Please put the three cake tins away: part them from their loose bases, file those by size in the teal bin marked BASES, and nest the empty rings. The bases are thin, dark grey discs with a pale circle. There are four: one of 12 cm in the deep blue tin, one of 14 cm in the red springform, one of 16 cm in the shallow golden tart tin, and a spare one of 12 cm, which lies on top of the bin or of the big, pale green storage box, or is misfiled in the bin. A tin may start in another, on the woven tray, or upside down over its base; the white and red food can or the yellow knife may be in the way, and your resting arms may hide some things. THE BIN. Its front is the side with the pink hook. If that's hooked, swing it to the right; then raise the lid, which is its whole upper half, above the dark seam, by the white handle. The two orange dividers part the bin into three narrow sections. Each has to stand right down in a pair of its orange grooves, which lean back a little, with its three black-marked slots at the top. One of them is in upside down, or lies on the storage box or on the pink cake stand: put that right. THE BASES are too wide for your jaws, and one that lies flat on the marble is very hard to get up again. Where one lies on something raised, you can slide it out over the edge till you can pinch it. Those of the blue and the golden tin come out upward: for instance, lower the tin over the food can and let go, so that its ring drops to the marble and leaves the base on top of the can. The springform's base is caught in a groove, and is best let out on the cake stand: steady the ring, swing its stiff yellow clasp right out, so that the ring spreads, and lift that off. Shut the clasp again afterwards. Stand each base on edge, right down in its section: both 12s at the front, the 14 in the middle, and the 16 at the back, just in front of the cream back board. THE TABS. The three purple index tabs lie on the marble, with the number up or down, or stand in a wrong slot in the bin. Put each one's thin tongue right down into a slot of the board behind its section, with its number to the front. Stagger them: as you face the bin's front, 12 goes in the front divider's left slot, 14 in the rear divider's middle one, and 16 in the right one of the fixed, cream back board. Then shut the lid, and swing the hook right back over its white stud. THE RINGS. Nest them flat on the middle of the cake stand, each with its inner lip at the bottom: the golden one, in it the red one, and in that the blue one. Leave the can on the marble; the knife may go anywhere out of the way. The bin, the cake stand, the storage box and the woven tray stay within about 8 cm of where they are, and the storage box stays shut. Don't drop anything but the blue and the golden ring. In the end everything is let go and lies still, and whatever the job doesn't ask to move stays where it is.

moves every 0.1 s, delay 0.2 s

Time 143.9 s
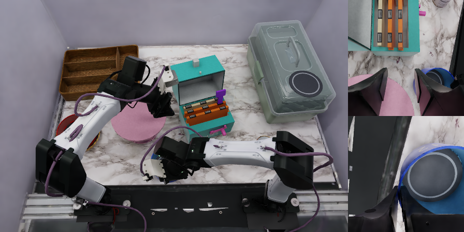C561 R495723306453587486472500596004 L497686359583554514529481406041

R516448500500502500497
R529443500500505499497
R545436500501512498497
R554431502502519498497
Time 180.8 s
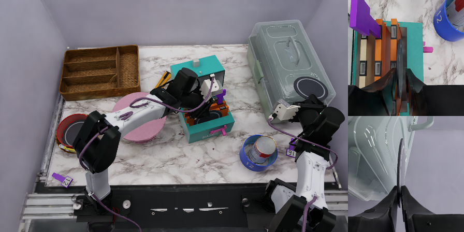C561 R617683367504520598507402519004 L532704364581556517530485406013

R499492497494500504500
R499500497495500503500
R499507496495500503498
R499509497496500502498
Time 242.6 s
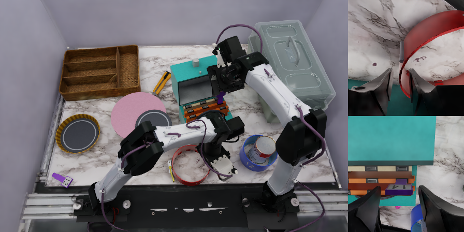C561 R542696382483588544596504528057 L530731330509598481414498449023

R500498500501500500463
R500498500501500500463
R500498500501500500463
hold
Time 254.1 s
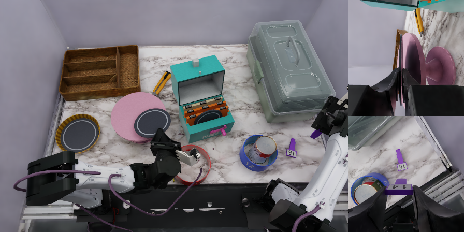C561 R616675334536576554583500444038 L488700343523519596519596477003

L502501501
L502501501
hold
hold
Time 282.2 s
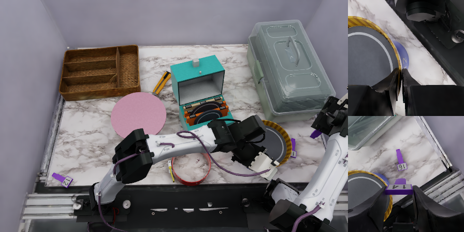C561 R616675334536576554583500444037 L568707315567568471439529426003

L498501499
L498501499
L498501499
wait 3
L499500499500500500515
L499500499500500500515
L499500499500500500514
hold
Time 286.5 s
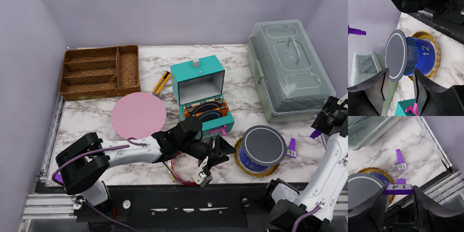C561 R616675334536576554583500444037 L545697318590526466463586467036

L517504514525508474500
L526528515517505484500
L530540515509502492500
L527533512504500497500
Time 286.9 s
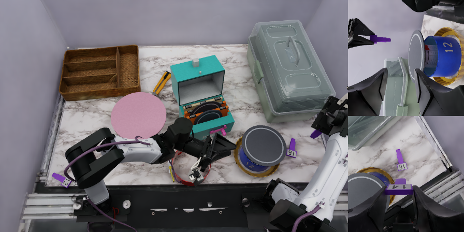C561 R616675334536576554583500444037 L547697321592511462483598488041

L523525510503499498500
L514513506
L509508504
L507505503
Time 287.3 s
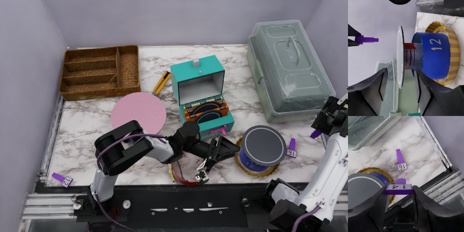C561 R616675334536576554583500444037 L553708324591511461484598491041

L506504504
L506505504
L506505504
L505505504
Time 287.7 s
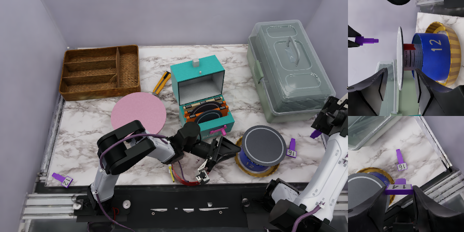C561 R616675334536576554583500444037 L554708324591510460486599492041

L503505503
L501502502
hold
hold
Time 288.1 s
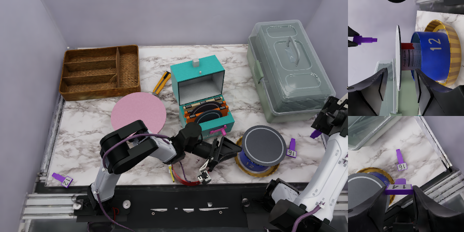C561 R616675334536576554583500444037 L555710324592510462486599492041

hold
hold
L507496501
L514492503501500498500
L518494503
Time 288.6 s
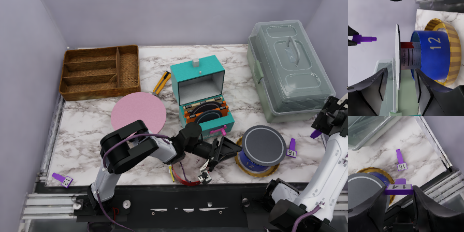C561 R616675334536576554583500444037 L555710325592510462486599493041

L517502501499500501500
L514510499498500503500
L513511499497500504500
L511513498497500505500
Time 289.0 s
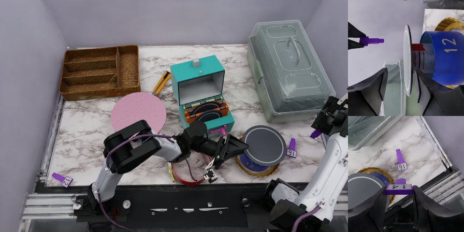C561 R616675334536576554583500444037 L561706325592507462490599496041

L509515498496500505500
L505514498496499505500
L502513499496499505500
L500510500497499505500
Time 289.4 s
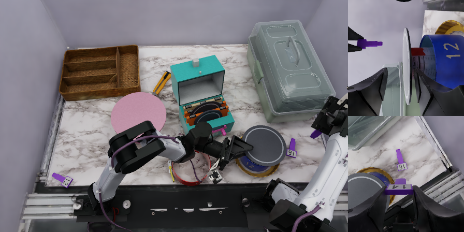C561 R616675334536576554583500444037 L565707325592508461490599496041

L499508501497499504500
L499507501497500504500
L499506501497500503500
L499506500497500503500
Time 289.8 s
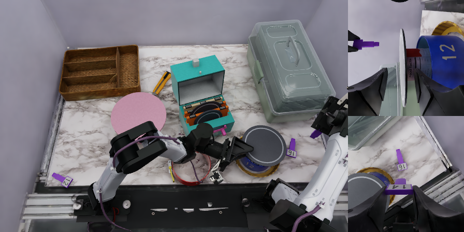C561 R616675334536576554583500444037 L565709324592509462488599495041

L499504500498500502500
L499503500
L499502500
hold
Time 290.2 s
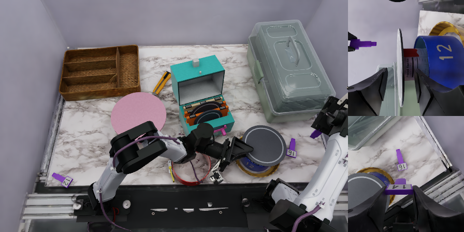C561 R616675334536576554583500444037 L565710324592510462487599494041

hold
hold
L500500500500500500460
L500500500500500500460
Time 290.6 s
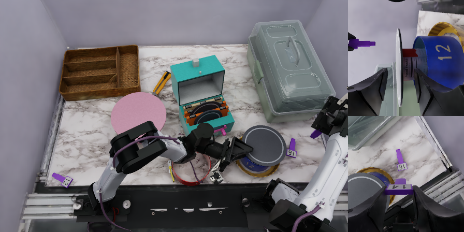C561 R616675334536576554583500444037 L565710324592510462486599493041

L501493501500500500471
L501489501
L500486500
L498483500
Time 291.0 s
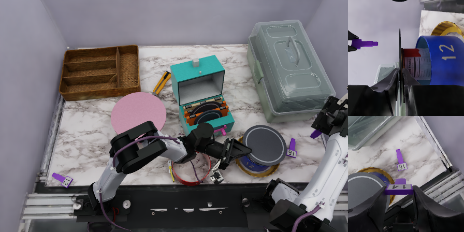C561 R616675334536576554583500444037 L565709324592509462488599494004

L497485499
L497489499
L498490499
L498491499
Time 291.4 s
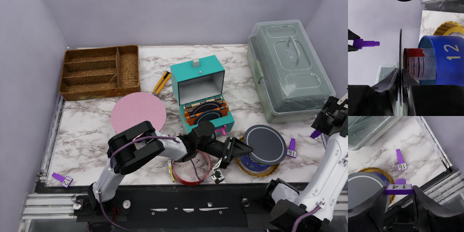C561 R616675334536576554583500444037 L566707325592510462486599493003

L498491499
L498491499
L498492500
L499493500
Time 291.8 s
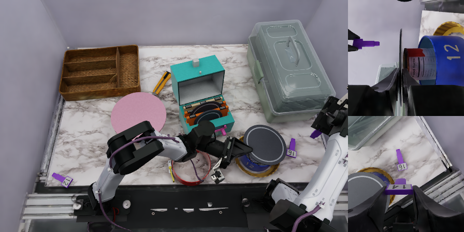C561 R616675334536576554583500444037 L565707325592511462486599493003

L500494500
L500495500
L500495500
L500495500
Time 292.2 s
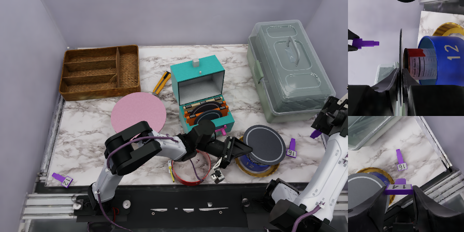C561 R616675334536576554583500444037 L565706324592512462484598492003

L500495500
L500495500
L500496500
L500496500
L500496500
L500496500
L500496500
L500497500
L500498500
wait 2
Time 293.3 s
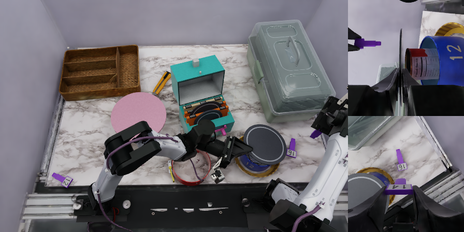C561 R616675334536576554583500444037 L565705324592511462485599492003

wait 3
L501490501499500501497
L502479502
L499471503495499503497
L497467505492498505497
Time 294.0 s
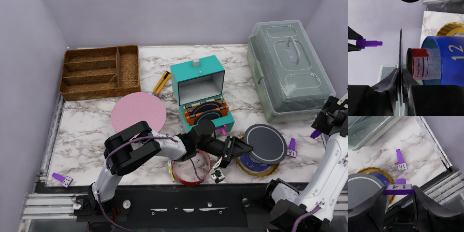C561 R616675334536576554583500444037 L565704324592510462486599492003

L489468513484495508497
L481472521477491512497
L472472535469487513497
L466470544463483514497
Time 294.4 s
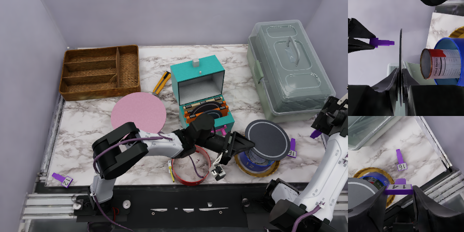C561 R616675334536576554583500444037 L563692325592509463485598487003

L464470545458482514497
L464472542454482513497
L467472538452482512497
L467474536450482511497
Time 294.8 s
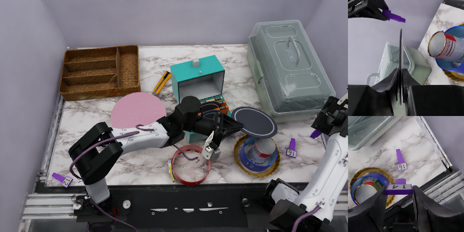C561 R616675334536576554583500444037 L552680337597507475482589457003

L468475535450482509497
L468475536450482507497
L468476537450481505497
L468475538450481503497
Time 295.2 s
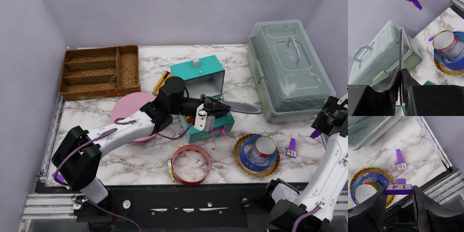C561 R616675334536576554583500444037 L541669348599506489488564424003

L467476542451481501497
L466476545453480498497
L466482550458480496497
L468490553462481495497
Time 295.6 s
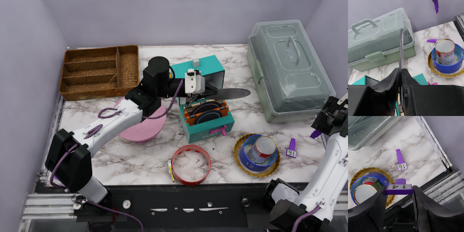C561 R616675334536576554583500444037 L531659360600504504503528404003

L474504549468484496497
L481516546474487497497
L490530534479490499497
L496534526484493499497
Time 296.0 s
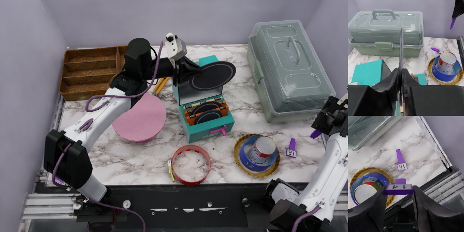C561 R616675334536576554583500444037 L519651373598501521521500402003

L500535516489495500497
L501540511491497501497
L502536510492497502497
L502528510493497501497
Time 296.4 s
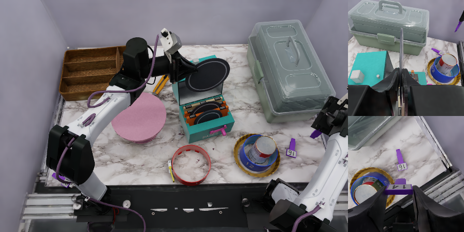C561 R616675334536576554583500444037 L517656378597503526526489404003

L502520511495497501497
L502518511495498501497
L502518511495498501497
L502519511495498501497
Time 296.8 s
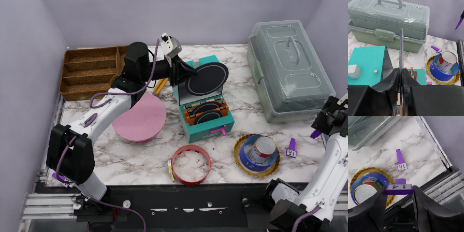C561 R616675334536576554583500444037 L517660378597503526526487404003

L501518510495498501497
L500513507496498501497
L499505503
hold
